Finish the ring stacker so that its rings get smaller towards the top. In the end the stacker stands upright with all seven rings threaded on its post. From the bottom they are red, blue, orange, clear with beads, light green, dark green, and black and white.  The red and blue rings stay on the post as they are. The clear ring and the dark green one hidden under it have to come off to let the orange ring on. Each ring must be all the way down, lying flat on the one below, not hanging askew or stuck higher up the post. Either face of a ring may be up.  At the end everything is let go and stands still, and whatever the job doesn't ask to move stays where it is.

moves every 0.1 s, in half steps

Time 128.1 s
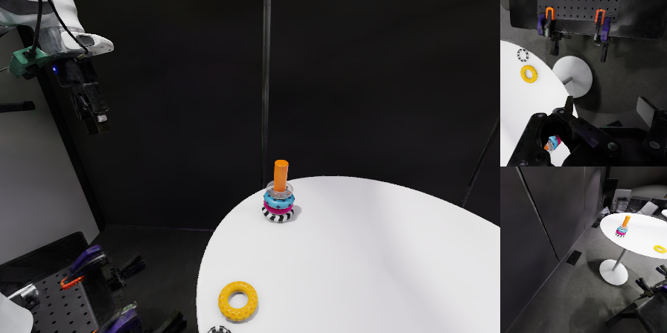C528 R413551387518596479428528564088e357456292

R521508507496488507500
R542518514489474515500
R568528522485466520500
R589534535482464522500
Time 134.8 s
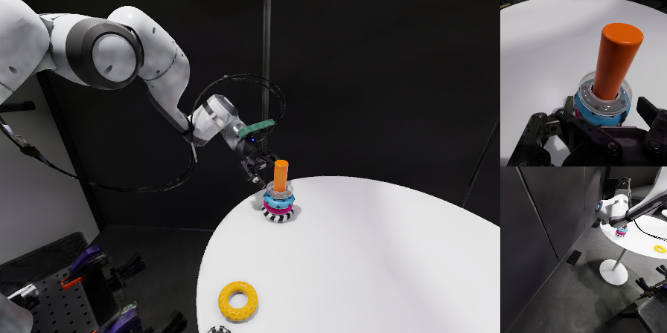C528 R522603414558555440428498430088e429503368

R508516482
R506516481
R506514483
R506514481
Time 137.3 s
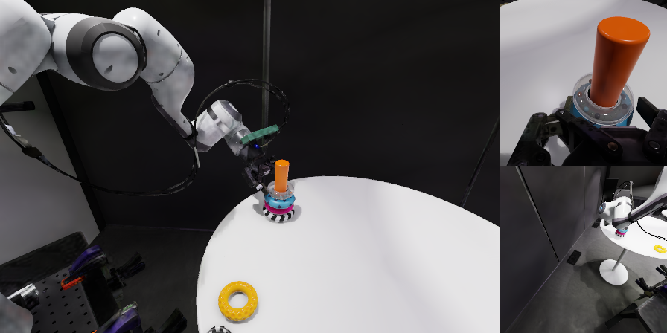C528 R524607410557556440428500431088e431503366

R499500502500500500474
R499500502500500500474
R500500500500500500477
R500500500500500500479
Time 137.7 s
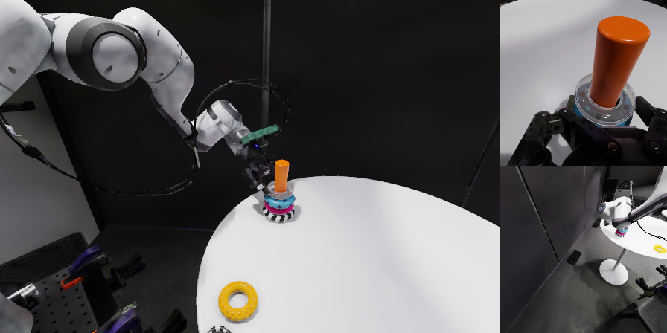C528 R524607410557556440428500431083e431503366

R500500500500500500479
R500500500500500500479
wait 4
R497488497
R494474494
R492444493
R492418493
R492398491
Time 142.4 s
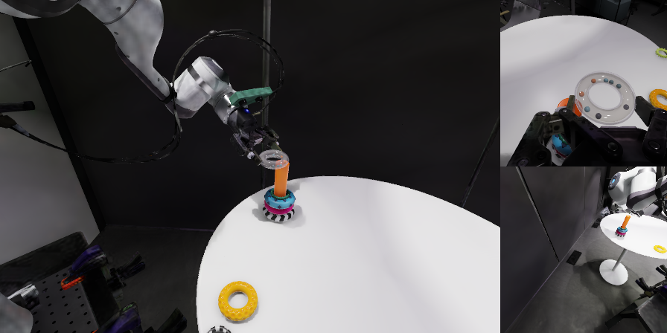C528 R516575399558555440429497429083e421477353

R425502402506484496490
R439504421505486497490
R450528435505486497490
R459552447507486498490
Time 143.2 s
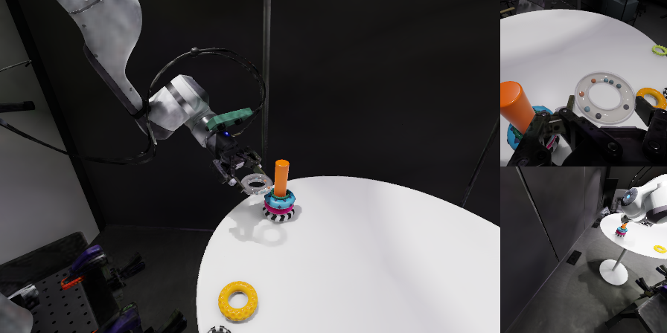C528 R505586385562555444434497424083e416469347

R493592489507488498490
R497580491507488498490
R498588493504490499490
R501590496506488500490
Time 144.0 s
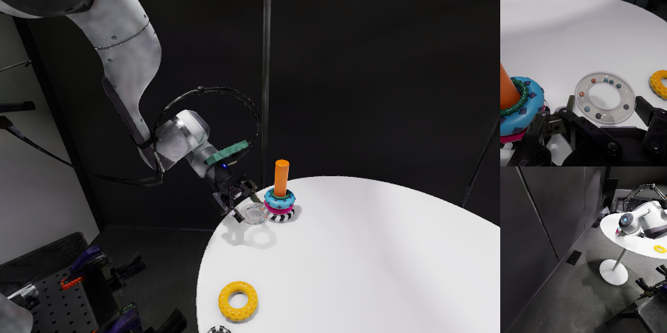C528 R504609383565555448439497421083e423479353

R508582509507488498490
R506568506504490499490
R504560508504490499490
R505550510504490499490
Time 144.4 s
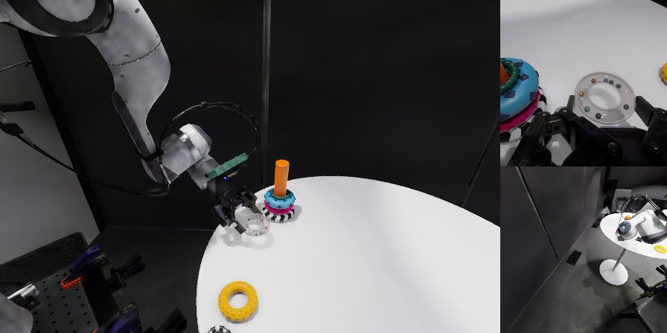C528 R504619383567555450442497419083e427484356

R505544510507490498490
R503538509507490498490
R502532507506490500490
R500528506506492500490
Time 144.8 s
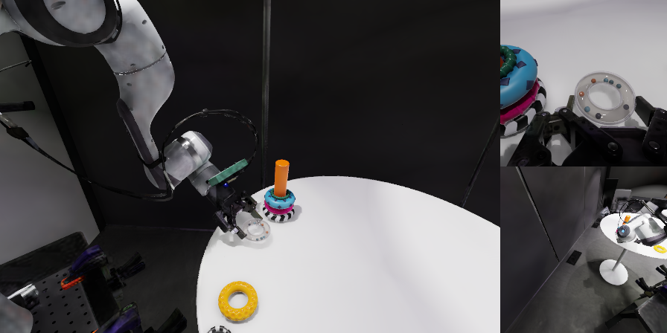C528 R504623383568555451443497418083e428487358

R500526506506492500490
R500526506504492499490
R500522506504494499490
R500522506504494499490
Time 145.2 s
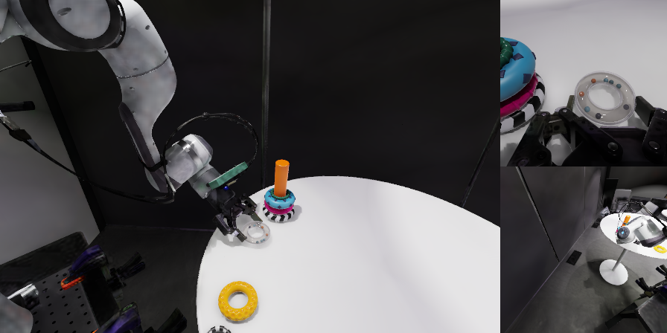C528 R504626383568555452444497417083e429489359

R500520506507494498490
R501516504507494498490
R501512504504494499490
R501510504504494499514
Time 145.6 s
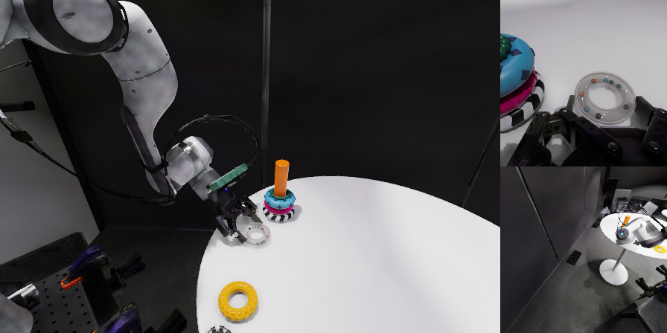C528 R505627383568555452444498417083e429490359

R500508506504494499505
R499506504504494499505
R496504501
R495502496
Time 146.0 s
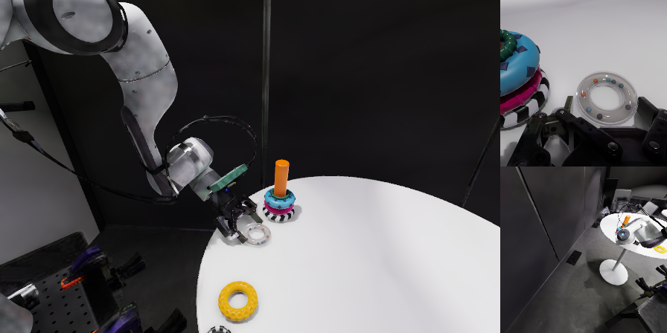C528 R505628385570555455446500416088e429490360

R494500494
R494498494
R496498494
R497496497
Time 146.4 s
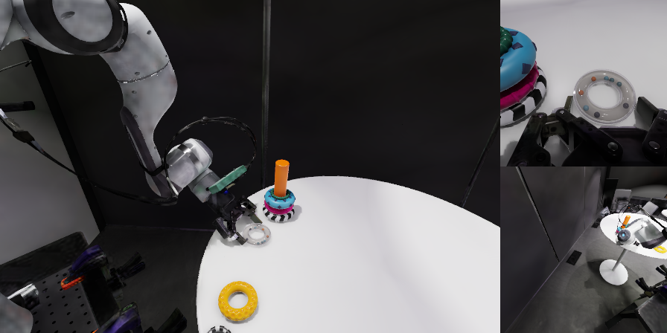C528 R505629384570556455446500416088e429490360

R498494499
R500494500
R500494500
R500494500
R500494500
R498496499
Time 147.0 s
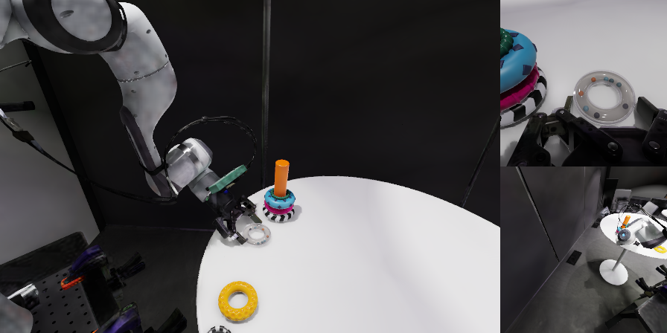C528 R505628384570556455446500416088e428490360

hold
hold
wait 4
R489490507
R479480514
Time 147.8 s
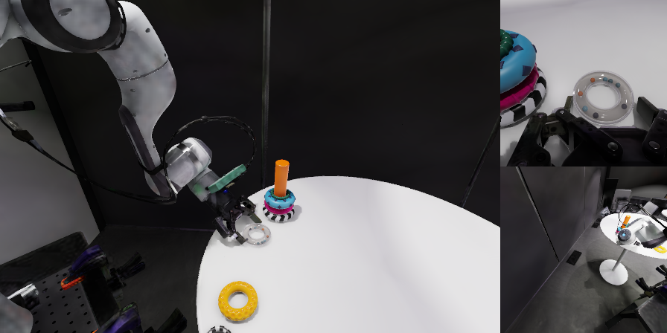C528 R504628384570556455446500416088e428489360

R466464527500506500500
R455448536500510500500
R452430556497516501500
R455414574494518500500
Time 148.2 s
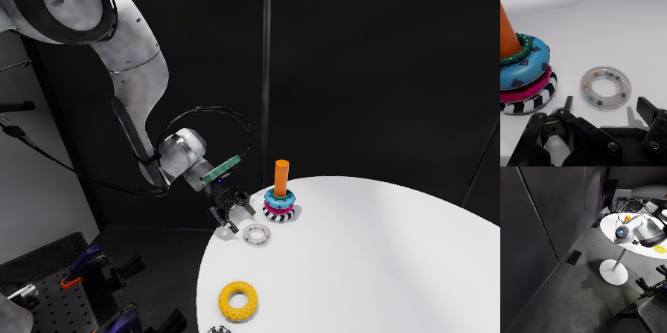C528 R499622391568557455444502417088e425486360

R475418584494518500500
R497430587494516500500
R513446584493516502500
R514470553493514502500
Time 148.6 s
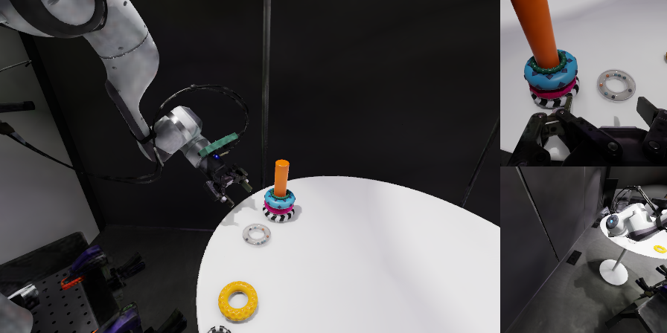C528 R497609404567556452440503420088e421484361

R528484551492514504500
R537492554492516504500
R546492565492518506500
R535500554492516506500
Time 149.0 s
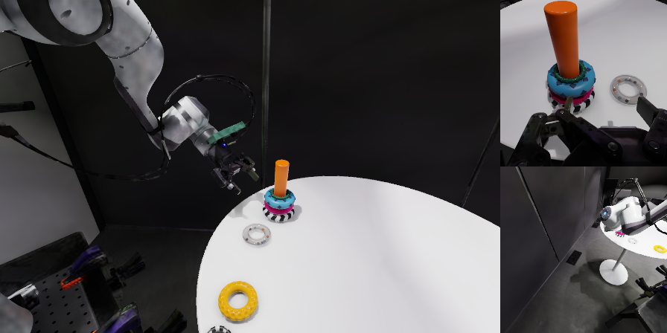C528 R503604412565556450437504422088e422487363

R546506546492516506500
R550512533492516506500
R556514527492516506500
R554514522494516506500
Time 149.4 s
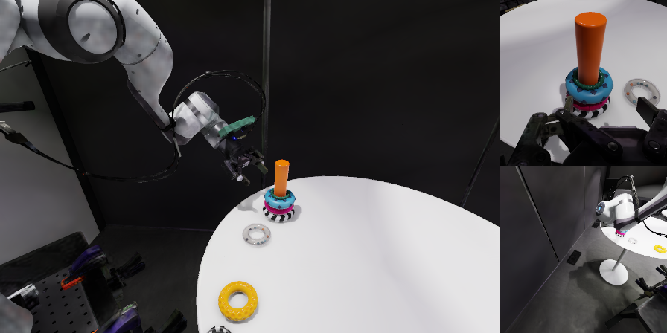C528 R510601418564556447434503425088e424493366

R538518512494514506500
R532522500494514506500
R525522489494512506500
R522522484494512506500
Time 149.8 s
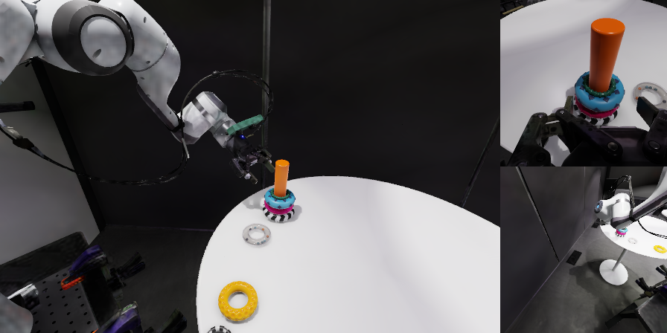C528 R516601419563555445433503426088e426498367

R518522483496512507500
R516520482496512507500
R514520483496512507500
R514520483496512507500
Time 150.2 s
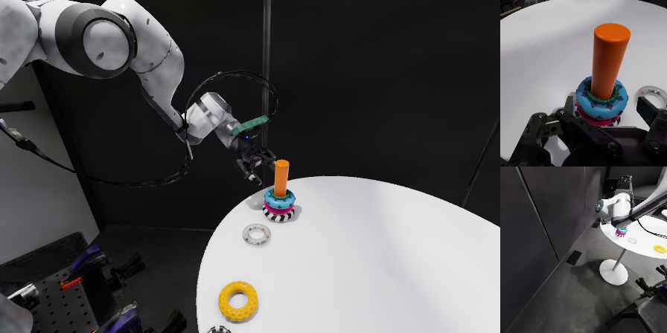C528 R519601417562555444431504427088e427499367

R511522485496512507500
R506522487496512507500
R501522490494510506500
R499520491493510508500
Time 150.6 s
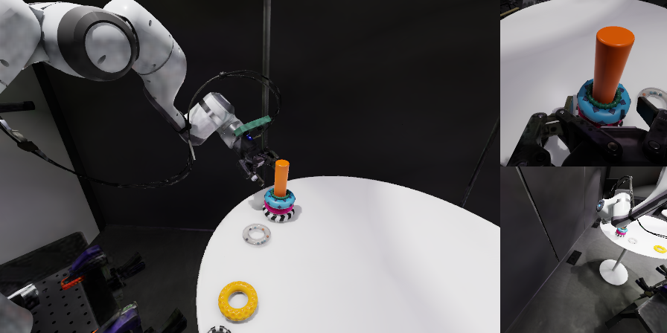C528 R521601416561555443430504428088e428500367

R496520492493508508500
R494520494496508507500
R494520494496508507500
R497516497496508505500
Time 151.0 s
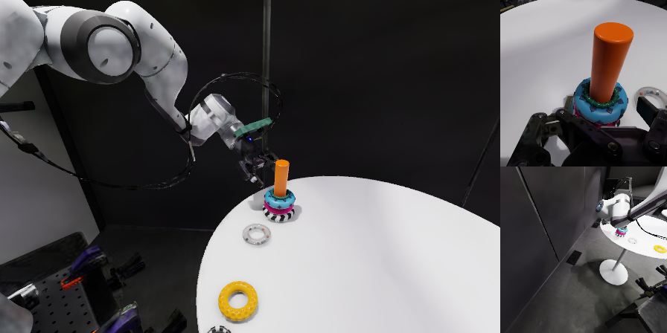C528 R520603415559556441429501430088e428501367

R500510500497504503500
R501502504
R500498506
R499494504
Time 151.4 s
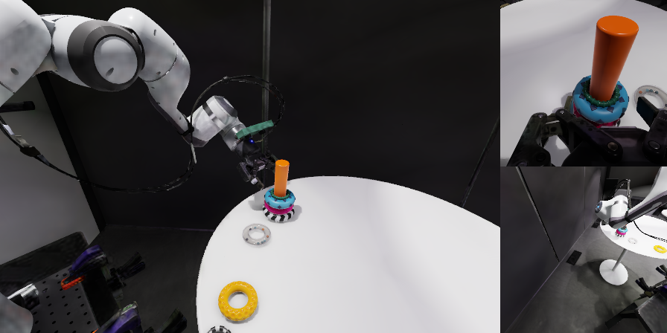C528 R521604415557556440428499431088e429504368

R497494501
R498496499
R497498497
R497498497
R497498497
R497498497
R497498497
R497498495
R499498496
R499498496
R499498496
R499498496
R499496497
R501496498
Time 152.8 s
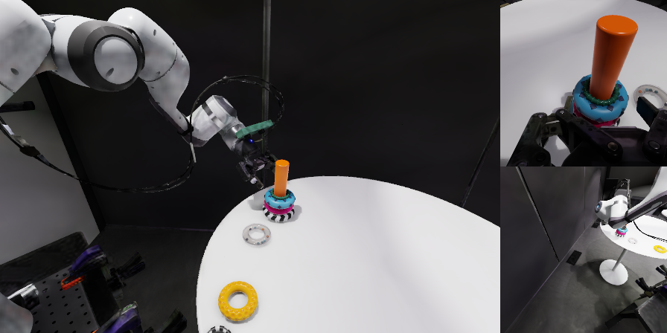C528 R520604415557556440428499431088e429504368

R501496498
hold
hold
hold
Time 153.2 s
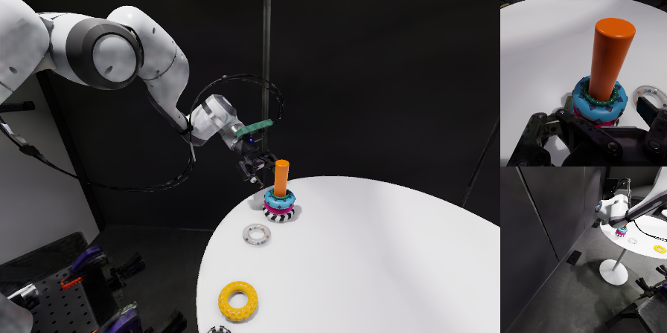C528 R520604415557556440428499431088e429503368

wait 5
R508504496
R515506492
R521510486
R525516483
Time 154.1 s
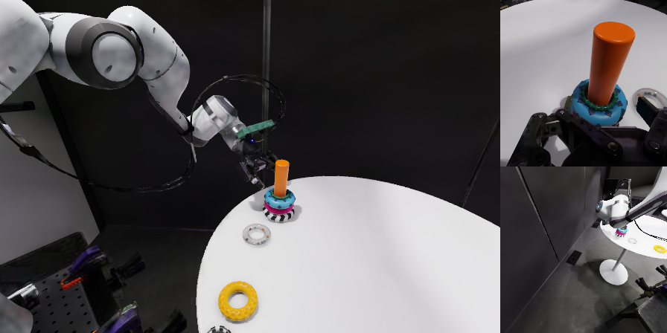C528 R521604413557555439427499432088e429503368

R521518488
R520520490
R519520494
R521520494
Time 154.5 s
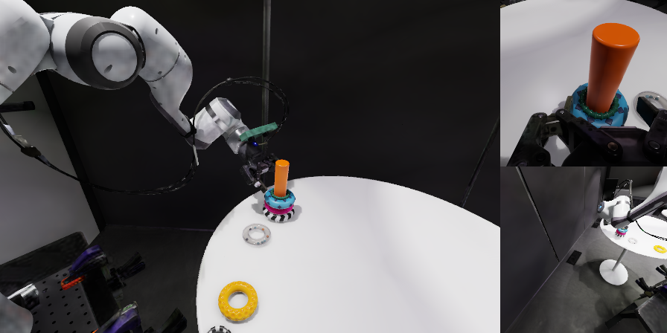C528 R523605410556555438427499432088e430503367

R518518497
R519518500
R519520500
R519522500
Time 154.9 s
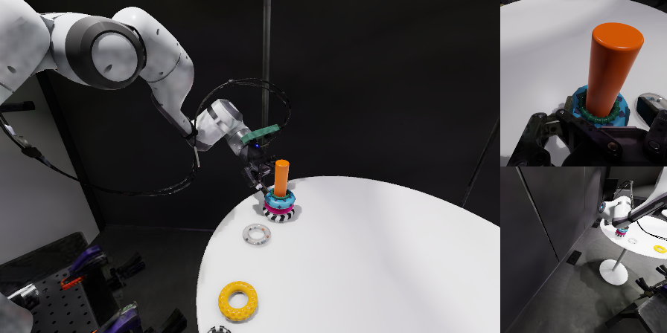C528 R524606409556555438426499432088e431503366

R518522502
R517520506
R515518507
R514516509
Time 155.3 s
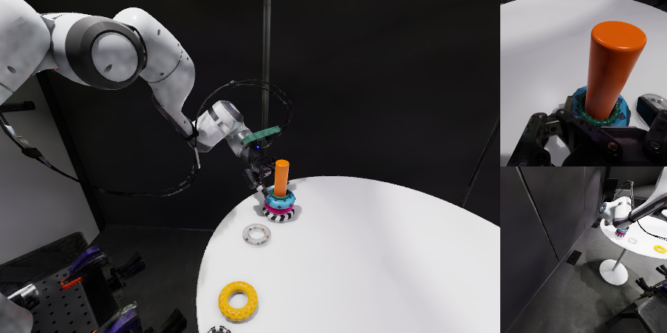C528 R525607408556556438426498432088e431503366

R513514511
R513514511
R512514508
R508510507
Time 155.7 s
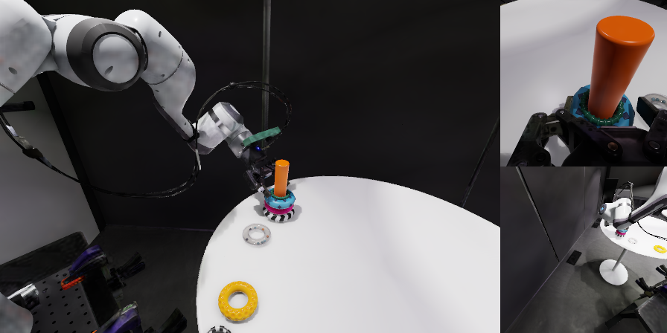C528 R526608408557555440428499431088e431504366

R506506506
R504502506
R504498508
R503498505
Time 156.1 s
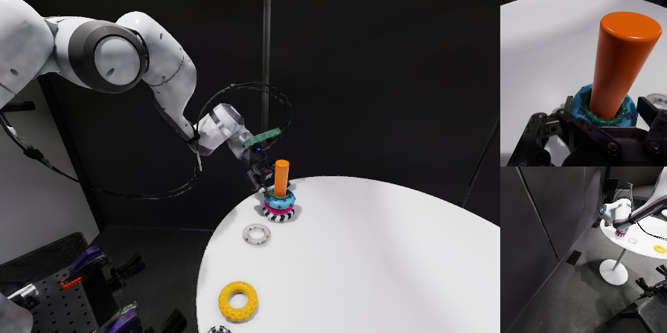C528 R526609409558555440428500431088e432504366

R501498504
hold
hold
hold
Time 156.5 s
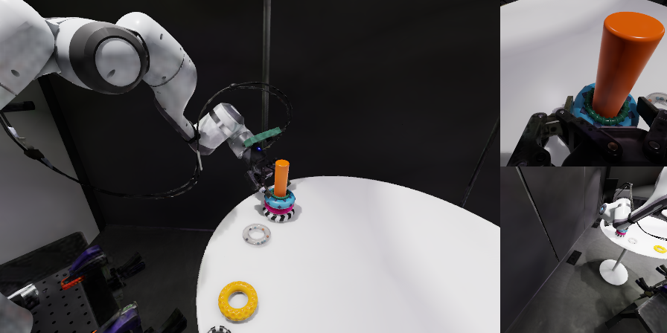C528 R527609409558556440428500431088e432505366

hold
hold
hold
hold
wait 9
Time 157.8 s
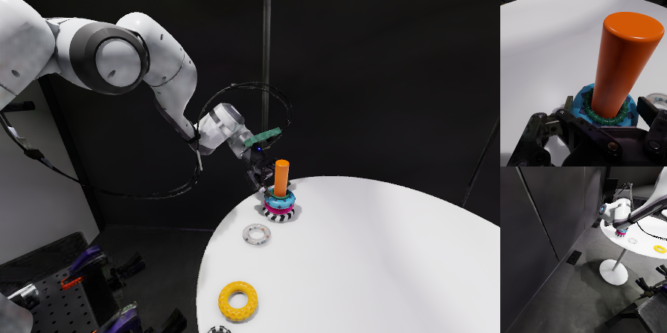C528 R527609409557556440428499431088e432505366

R498500499500500500460
R500500500500500500460
R500500500500500500460
R500500500500500500460
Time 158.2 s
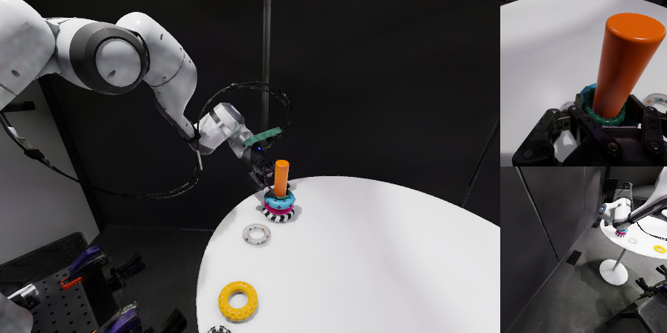C528 R527608409558555440428500431064e432505366

R499502497500500500460
R497504497500500500460
R496504499500500500460
R497504497500500500460
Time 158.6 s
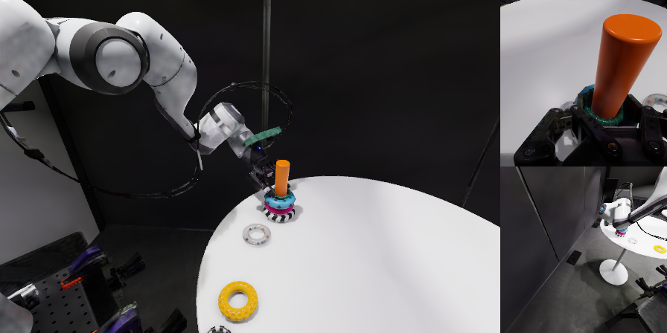C528 R527608409558555440428500431062e432505366

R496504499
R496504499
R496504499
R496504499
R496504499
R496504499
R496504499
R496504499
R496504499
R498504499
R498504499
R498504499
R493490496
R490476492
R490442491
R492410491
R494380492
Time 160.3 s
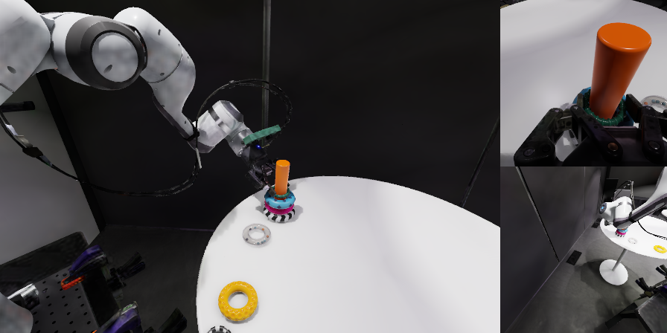C528 R526605409558555440428500431062e431502365

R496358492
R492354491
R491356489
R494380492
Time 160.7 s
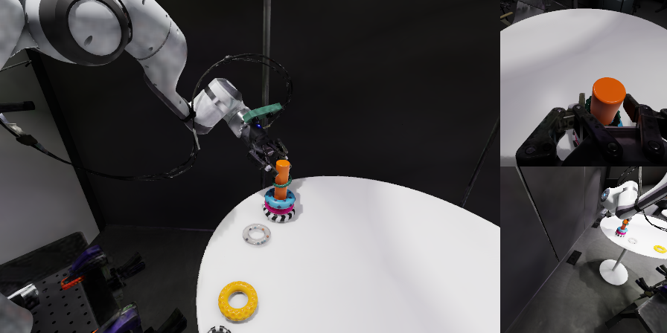C528 R527587409559554440428501431053e428493362

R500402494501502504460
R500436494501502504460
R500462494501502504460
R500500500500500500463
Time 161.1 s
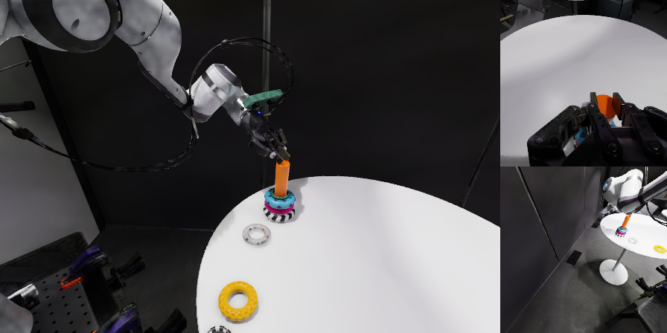C528 R527579409558555440428500431023e426489361

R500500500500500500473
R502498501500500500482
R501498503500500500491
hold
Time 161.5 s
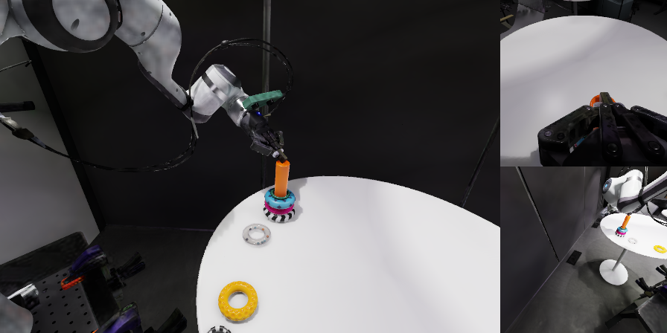C528 R527579409558554439428500431000e426489361

hold
R501482503502500501540
R501466503502500501540
R488460517502500501540
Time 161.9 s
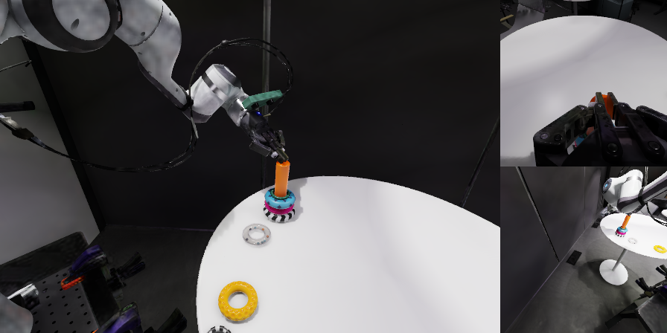C528 R526579409558554440428500431016e426489361

R475456532502500501540
R459476548502502501540
R450500557502502501540
R452514556502502501540
